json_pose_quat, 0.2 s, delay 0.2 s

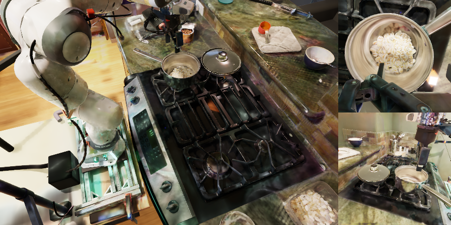R 389 229 217, 0 -11 -99, -15 98 -11, 90. Camera 122 -515 840, 18 54 -82, 95 -32 0
{"arm": {"position": [0.389, 0.229, 0.217], "rotation": [0.002, 0.077, -0.996, 0.055], "gripper": 0.090}}

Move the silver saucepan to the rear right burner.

{"arm": {"position": [0.397, 0.283, 0.198], "rotation": [-0.012, 0.101, -0.989, 0.105]}}
